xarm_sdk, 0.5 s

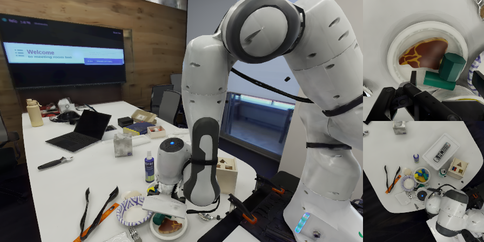R 399 251 72, 20 -7 -98, 75 65 11, 81. Camera -34 567 641, 71 -63 -33, -66 -75 3
arm.set_servo_cartesian([399.5, 250.9, 72.0, 173.5, 10.4, 129.8])
arm.set_gripper_position(784)

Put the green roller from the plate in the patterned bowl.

arm.set_servo_cartesian([416.5, 233.2, 62.7, 168.2, 15.2, 119.7])
arm.set_gripper_position(783)
